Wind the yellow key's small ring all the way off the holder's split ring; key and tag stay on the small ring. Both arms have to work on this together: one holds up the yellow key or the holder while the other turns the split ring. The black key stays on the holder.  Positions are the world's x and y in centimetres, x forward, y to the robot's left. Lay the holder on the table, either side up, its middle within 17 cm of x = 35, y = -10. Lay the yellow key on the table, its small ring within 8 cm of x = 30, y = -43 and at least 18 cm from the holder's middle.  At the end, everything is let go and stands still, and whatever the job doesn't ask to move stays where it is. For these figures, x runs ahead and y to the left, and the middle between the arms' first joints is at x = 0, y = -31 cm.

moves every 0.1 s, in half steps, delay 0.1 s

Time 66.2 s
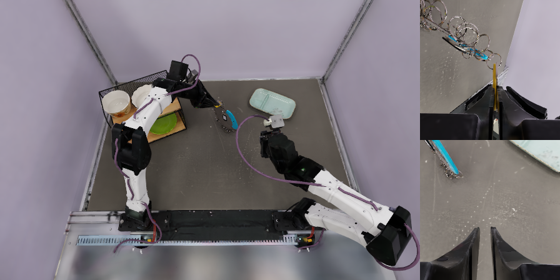C560 R547696360483542589598498520014 L504687396578558524555419520004

L502506502
L502506502
L502506502
L502506502
L502506502
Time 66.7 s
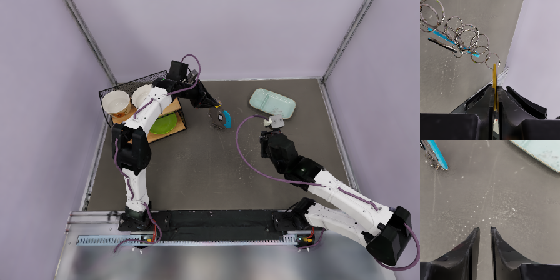C560 R547696360483542589598498520014 L504687396578558524555419519004

L502506502
L500506502
L500506502
L500504502
hold
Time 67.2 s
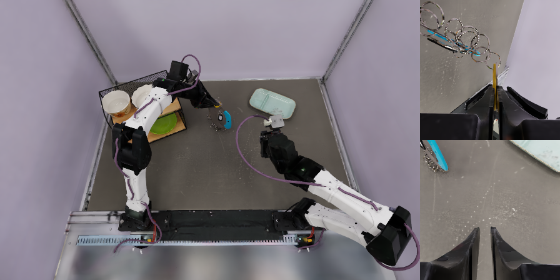C560 R547696360483542589598498520014 L504688396578558524555419520004

hold
hold
hold
hold
hold
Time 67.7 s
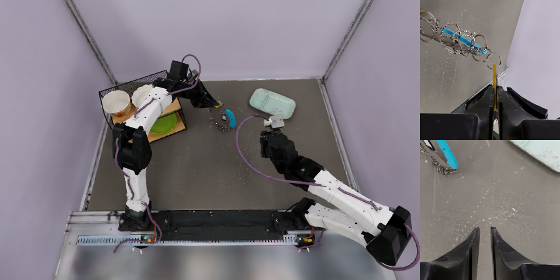C560 R547696360483542589598498520014 L505688396578558524555419520004

hold
hold
hold
hold
hold
